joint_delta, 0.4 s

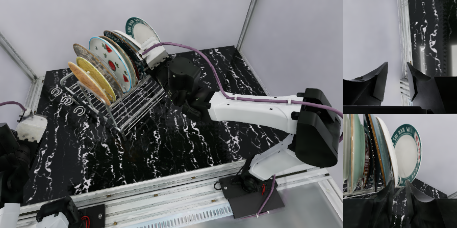R joints 47 82 56 31 30 -27, 371 -45 316, 95 29 7, 24 -88 42, 19. L joints 7 31 40 -43 -20 40, 186 412 200, 72 43 -54, -7 -74 -67, 36. Camera -120 2 716, 56 -11 -82, -20 -98 0

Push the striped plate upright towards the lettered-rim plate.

R488521477533492523499 L500500500500500500499
